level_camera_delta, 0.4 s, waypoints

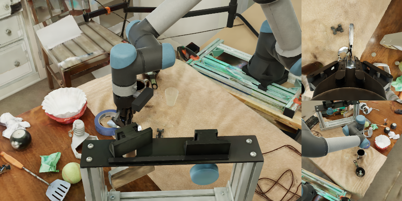R -80 864 847, -1 100 0, -49 -1 -87, 21. Camera 910, 0 67 75, 100 0 0

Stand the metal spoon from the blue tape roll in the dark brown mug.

R502516498501500499500
